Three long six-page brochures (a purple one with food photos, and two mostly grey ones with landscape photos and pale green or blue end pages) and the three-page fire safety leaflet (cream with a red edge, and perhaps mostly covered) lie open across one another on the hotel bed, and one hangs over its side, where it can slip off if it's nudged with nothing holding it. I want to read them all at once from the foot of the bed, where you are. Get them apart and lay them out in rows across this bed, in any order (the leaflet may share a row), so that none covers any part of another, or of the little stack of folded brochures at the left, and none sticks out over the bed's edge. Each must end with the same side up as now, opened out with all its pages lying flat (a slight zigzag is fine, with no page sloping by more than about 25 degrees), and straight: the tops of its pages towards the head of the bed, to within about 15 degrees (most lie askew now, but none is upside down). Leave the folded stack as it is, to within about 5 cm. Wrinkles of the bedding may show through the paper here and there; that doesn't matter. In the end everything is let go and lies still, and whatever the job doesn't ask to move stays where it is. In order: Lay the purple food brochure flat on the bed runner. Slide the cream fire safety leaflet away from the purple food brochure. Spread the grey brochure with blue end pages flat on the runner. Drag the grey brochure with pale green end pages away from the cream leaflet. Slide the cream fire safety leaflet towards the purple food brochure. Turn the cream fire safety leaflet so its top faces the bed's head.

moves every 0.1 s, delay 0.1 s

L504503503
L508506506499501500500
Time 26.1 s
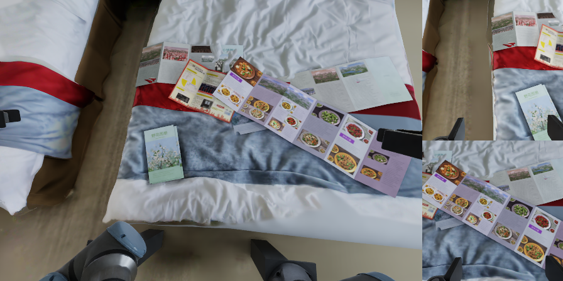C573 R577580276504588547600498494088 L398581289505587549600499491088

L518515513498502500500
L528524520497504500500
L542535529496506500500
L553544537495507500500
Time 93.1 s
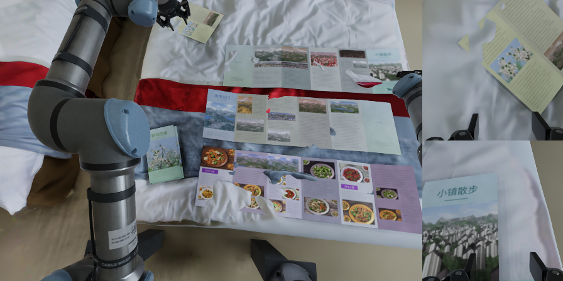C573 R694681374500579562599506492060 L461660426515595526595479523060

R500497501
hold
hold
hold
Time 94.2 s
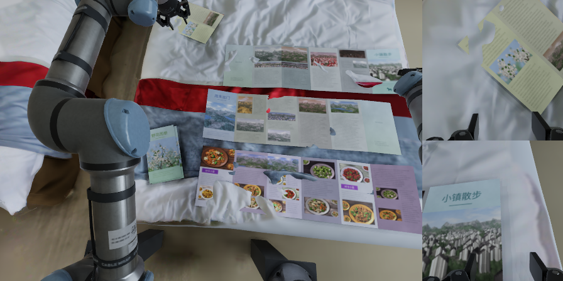C573 R692677375500579562600506492060 L460660426515595527595479522060

R443470515501503499500 L486508516511512503488
R426475520501504499493 L483508520513514503484
R414482523502505498493 L481509522515516504486
R404489525502505498489 L480509524516517504483
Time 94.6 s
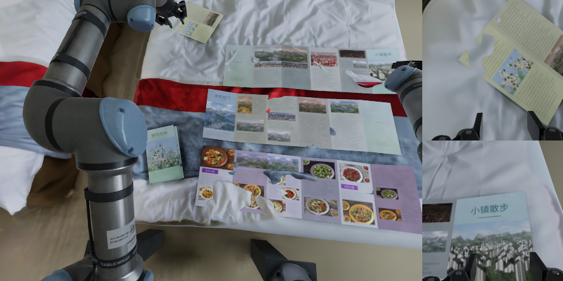C573 R680671379502578562599506490060 L457661430515593534597480511050

R399494527502506498489 L479510525517518504486
R396497527502506498491 L479510525517518504483
R394499528502506498491 L479511525517518505486
R394500528502507498491 L479513524517518505483
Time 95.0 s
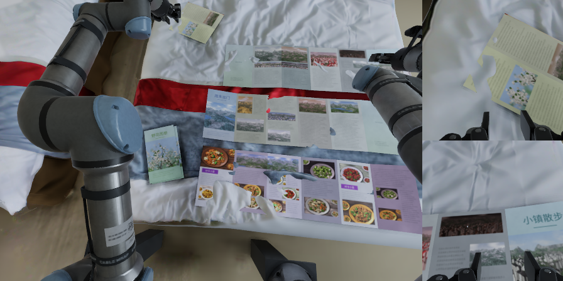C573 R656668385506577563599504485049 L452662436518588544598483494036

R393500528502507498491 L479515524517518505486
R393500528502507498491 L478515524517518504482
R393500527502507499492 L478515524517518504485
R393500527502506499491 L479515524517518504483
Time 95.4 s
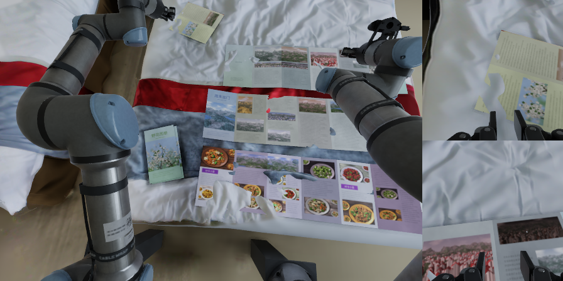C573 R630668392511576564598503480041 L447664442522581554597489477022

R393500527502506499492 L480516524516517504486
R393500528502506498491 L482518523514515504487
R393500528502507498492 L484519523513513504490
R393500528502507498491 L487522522510511503492
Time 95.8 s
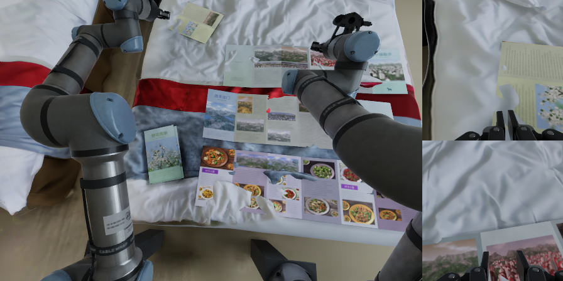C573 R604668399515575564597502475033 L442667448528574561593496463008

R393501528502507498492 L489526521508508502494
R393504528501507498492 L492528519505506501500
R393504528501506498492 L494530517503503501500
R393504528501506498492 L496528515
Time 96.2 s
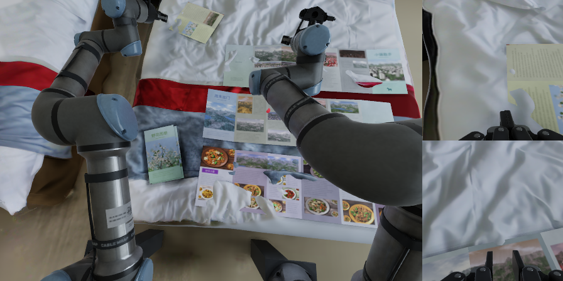C573 R578667406520574565595501469024 L440672454531570564590501456002

R393504528502506498492 L498526512
R393504528502507498491 L499522509
R393504528502507498491 L499518507
R394504528502507498491 L499513504
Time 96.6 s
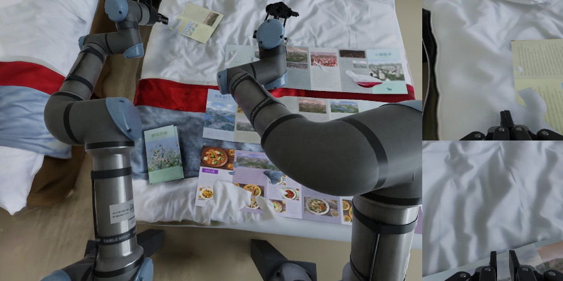C573 R553667414524572565593500464016 L439677457531569565589502455001

R394504527501507498492 L499510502
R395505527501506498491 L500507501
R395505527501506498492 L500506500
R403510525501506498493 L500505500
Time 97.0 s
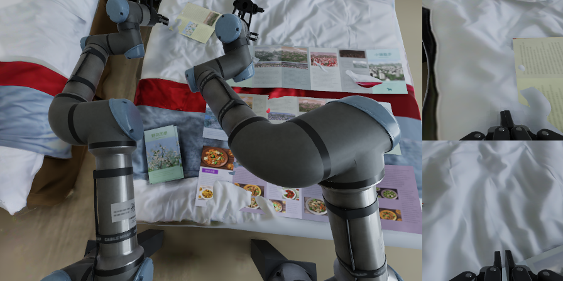C573 R527667421529571564591500459008 L439679458531569565589502455001

R410514523501505498493 L500505499
R424523519501504498500 L500503499
R437529515501503499500 L500502499
R453533511
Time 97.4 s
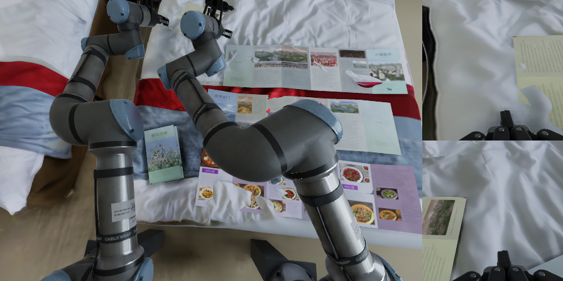C573 R505669427533570564589499455002 L439680458531570565589502455001

R466535508
R477531505
R485526503
R491519501
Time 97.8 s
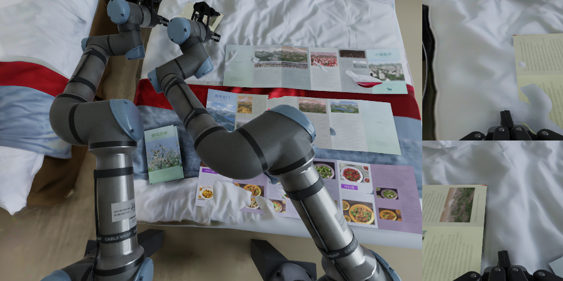C573 R495676429534569564589499454001 L439681457531570564589502455001

R495513500 L500498501
R498509500 L500497501
R499507500 L500497501
R500506500 L500497501
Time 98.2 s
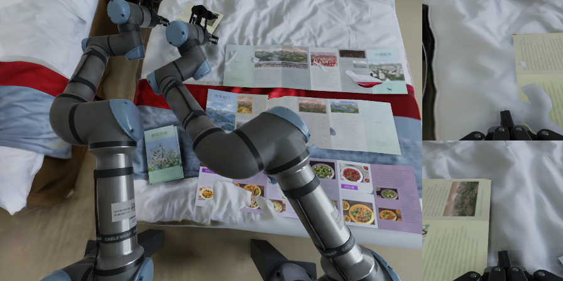C573 R493679429534569564589499454001 L439681457531570564589502455001

R500505500 L500498501
R501504499
R501502499
hold
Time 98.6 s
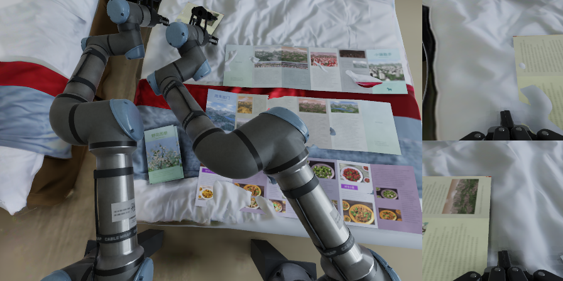C573 R493680429534570563589499454001 L439680458531570565589502455001

hold
hold
R500498501 L500502499
R500497501 L500502499
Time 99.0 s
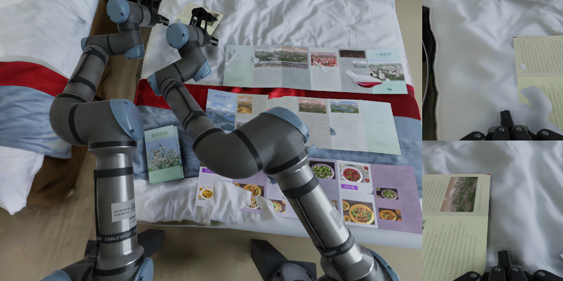C573 R494681429534570563589498454001 L439680458531570565589502455001

R499496501
R499497501
R499497501
R500498501
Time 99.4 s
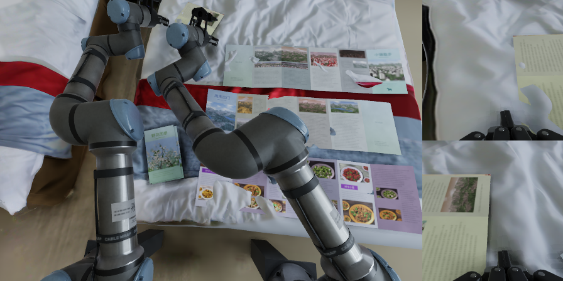C573 R493681429534570563589499454001 L439680458531570564589502455001

hold
hold
L500498501
L500498501
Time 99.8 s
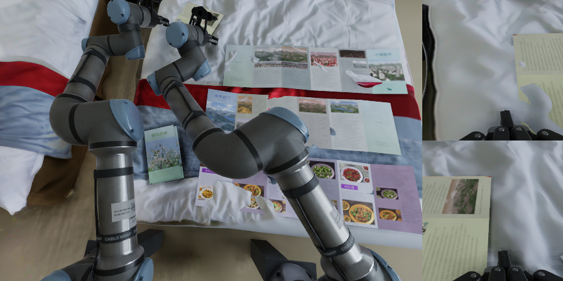C573 R493680430534569563589499454001 L439681457531570564589502455001

L500498501
hold
hold
hold
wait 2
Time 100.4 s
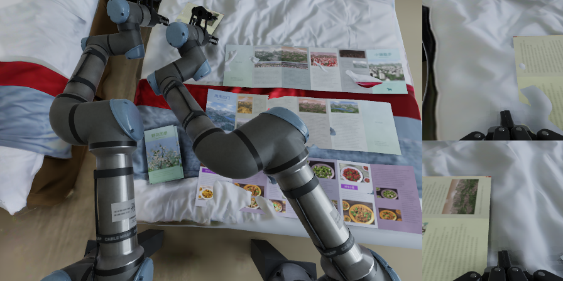C573 R493680430534570563589499454001 L439680458531570565589502455001

hold
L500502499
R499501500 L500503499
R499502500 L501503499
R498502500 L501504499
R498503500 L501504499
R498504501 L502504499
R497504501 L502504499
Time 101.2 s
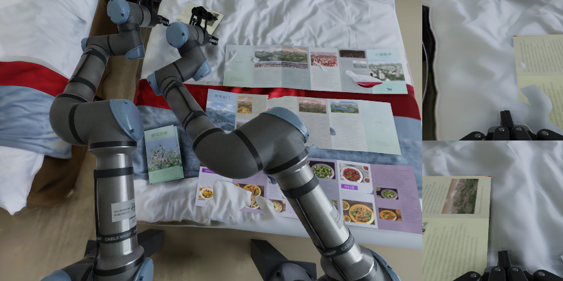C573 R493680430534570563589499454001 L439680458531570565589502455001

R497504501 L502504499
R497504501 L502504499
R498504500 L502504499
R498504500 L501504499
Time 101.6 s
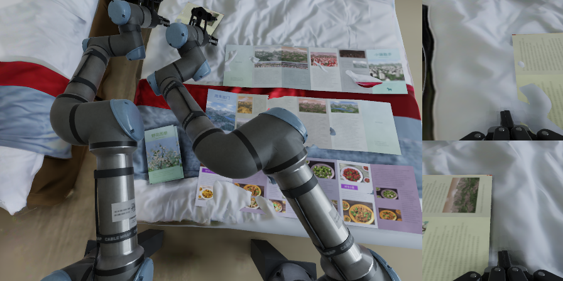C573 R493681430534570563589499454001 L439681457531570565589502455001

R499504500 L501504499
R499504500 L500504499
R499504500 L500503500
R499504500 L500503500
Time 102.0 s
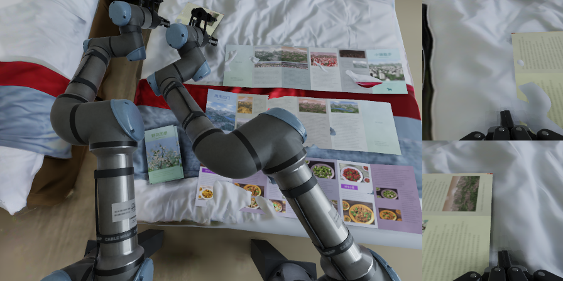C573 R493682430534570563589499454001 L439682457531570565589502455001

R499504500 L500503500
R499504500 L500503500
R499503500 L500503500
R500503500 L500503500
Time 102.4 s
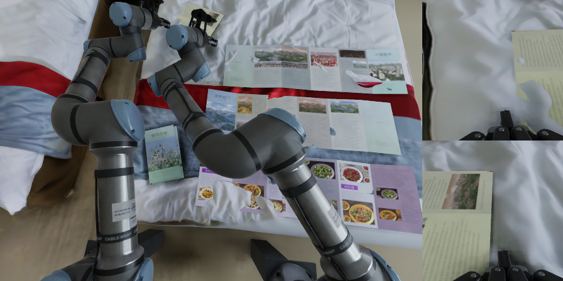C573 R493683430534570563589499454001 L439683457531570564589502455001

R500502500 L500503500
R500502500 L500503500
R500500500 L500500500
L500500500
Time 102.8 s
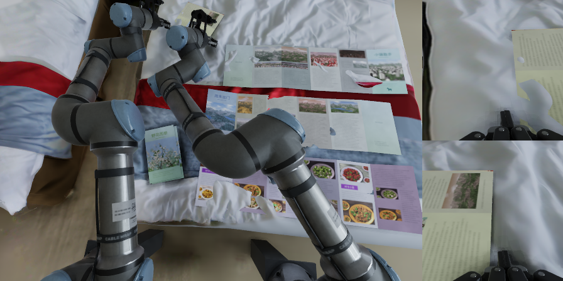C573 R493684430534569564589499454001 L439684457531570565589502455001

R500499499
R500498499
R500498499
R500498499
R500498499 L500500500
R500498499
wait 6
R500498499 L500505500
R500498499 L500506500
R500498499 L500506500
R500498499 L500505500
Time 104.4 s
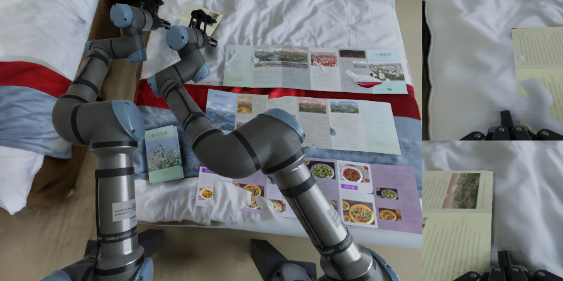C573 R493684430534569564589499454001 L439685457531570564589502455001

R500497499 L500504501
R500497499 L500503501
R500497500 L501503500
R499497500 L502503499
